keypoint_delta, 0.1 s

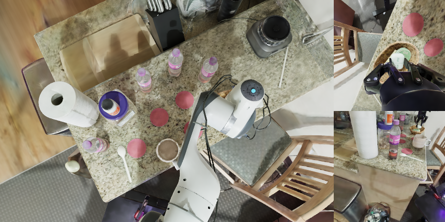R 249 992 157, 2 100 -4, -81 4 58, 45. Camera 1079, 0 99 16, 100 0 0

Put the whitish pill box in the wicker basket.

R530495510465503529528499481
